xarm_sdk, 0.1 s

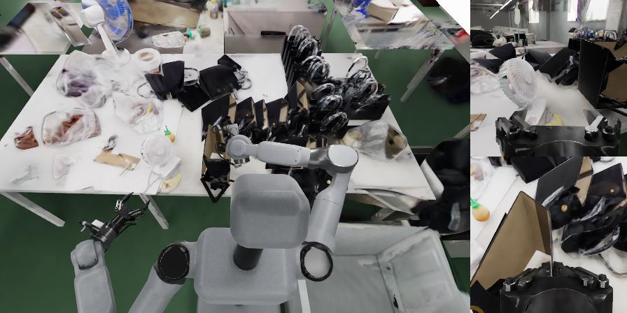R 546 83 225, 57 22 -79, 28 -96 -6, 4. L 298 444 185, 89 -36 -27, -37 -93 1, 88. Camera -164 34 1199, 56 0 -83, 2 -100 1
right.set_servo_cartesian([546.0, 83.4, 224.8, -175.5, -37.4, 13.6])
right.set_gripper_position(43)
left.set_servo_cartesian([298.1, 443.9, 184.9, 177.2, -74.1, -19.0])
left.set_gripper_position(850)

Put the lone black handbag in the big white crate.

right.set_servo_cartesian([517.0, 63.5, 286.2, -166.0, -40.7, 10.6])
right.set_gripper_position(0)
